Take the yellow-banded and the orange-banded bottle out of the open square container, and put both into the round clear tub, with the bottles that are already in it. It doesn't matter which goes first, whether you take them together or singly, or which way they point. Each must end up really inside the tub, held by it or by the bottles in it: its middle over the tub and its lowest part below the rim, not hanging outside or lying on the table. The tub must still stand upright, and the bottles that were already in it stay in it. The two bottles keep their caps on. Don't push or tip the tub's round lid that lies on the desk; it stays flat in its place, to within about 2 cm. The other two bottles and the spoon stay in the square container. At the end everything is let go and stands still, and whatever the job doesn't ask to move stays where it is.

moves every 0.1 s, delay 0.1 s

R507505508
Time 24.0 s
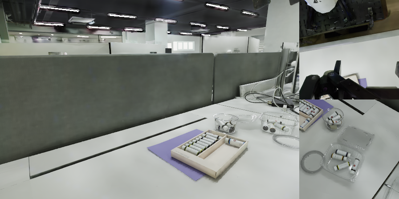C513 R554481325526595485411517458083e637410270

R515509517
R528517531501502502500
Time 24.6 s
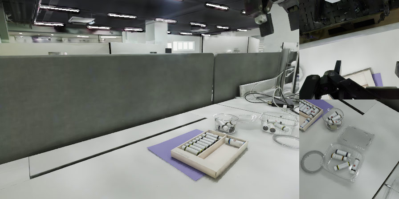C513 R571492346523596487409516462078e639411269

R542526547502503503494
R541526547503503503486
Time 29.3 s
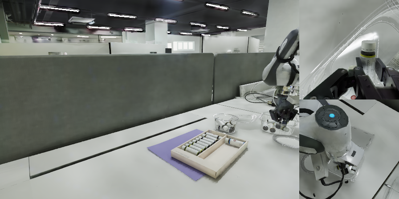C513 R663589457501600500401501490023e636457363

R501501501500500500477
R500487501500500500477
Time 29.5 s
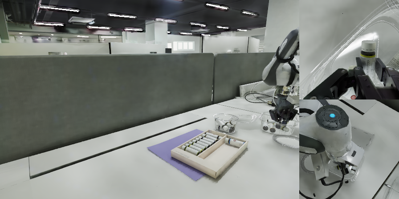C513 R663589457501600500401501490023e636457363

R500473500
R497450499
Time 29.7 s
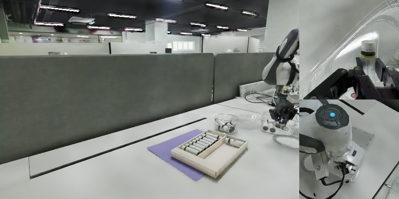C513 R663585458500600500401500490023e636454361

R495438496
R469451498499503499490
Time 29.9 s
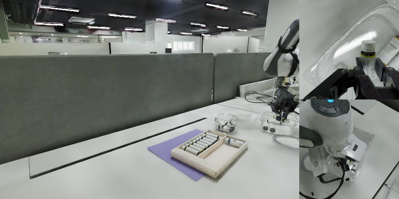C513 R662576458500600500401500490023e635449359

R446470498499505499490
R429493500500506498490
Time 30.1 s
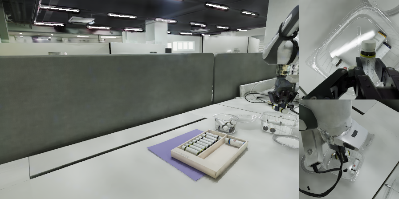C513 R655566457500600500400500492023e632443355

R431499501500508498490
R436499500500509499490
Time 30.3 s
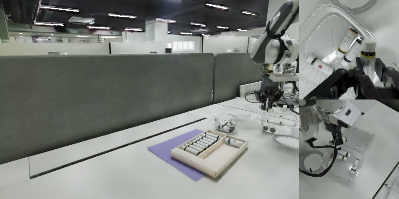C513 R635565457500600500400500499023e624441353

R435498502500509499490
R436498502500507499490
